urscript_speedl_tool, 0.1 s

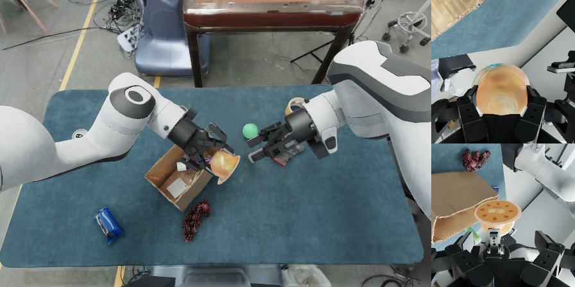R 80 540 220, -86 40 -31, -8 -70 -71, 85. L 6 586 206, 77 39 -50, 63 -58 52, 61. Camera 847, -2 91 41, 100 2 0

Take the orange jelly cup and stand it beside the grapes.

speedl(in_tool([0.005, 0.000, -0.005, 0.00, 0.02, 0.01]), a=5) # right
rq_move(0) # right
speedl(in_tool([0.005, 0.003, 0.001, 0.00, 0.00, 0.00]), a=5) # left
rq_move(191) # left
